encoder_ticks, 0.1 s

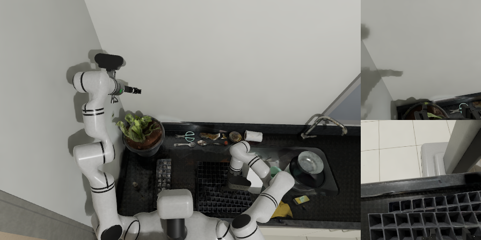R joints 45 76 -122 -79 -92 -102 42, 226 -257 114, -36 4 -93, 8 100 1, 46. L joints -126 -57 86 0 143 99 -171, 520 220 592, 61 -9 -79, -15 -99 0, 62. Camera -91 -10 1283, 56 2 -83, 3 -100 0
2555,2910,658,1153,1000,888,2528,46,613,1401,3028,2044,3674,3178,106,62

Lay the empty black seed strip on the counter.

2542,2933,643,1169,978,913,2514,45,613,1401,3028,2044,3674,3178,106,62
